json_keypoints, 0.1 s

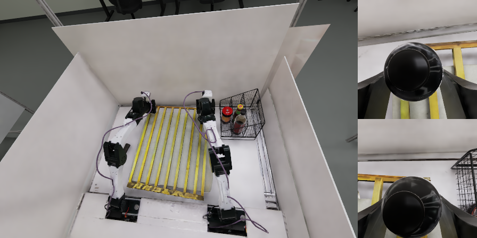R 631 -191 153, 86 -1 -51, -1 -100 0, 65. L 644 206 146, 85 -11 -52, -13 -99 0, 65. Camera -12 -196 1064, 51 17 -84, 9 -99 -14
{"right": {"points": [528.0, -189.8, 213.6, 631.6, -148.2, 152.5, 631.0, -233.3, 152.8]}, "left": {"points": [542.7, 219.5, 208.6, 638.8, 163.8, 146.5, 650.0, 248.3, 146.5]}}

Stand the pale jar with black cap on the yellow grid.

{"right": {"points": [528.0, -189.8, 213.7, 631.5, -168.9, 152.6, 631.2, -212.7, 152.8]}, "left": {"points": [542.4, 219.3, 205.9, 640.6, 184.1, 142.5, 646.4, 227.6, 142.6]}}
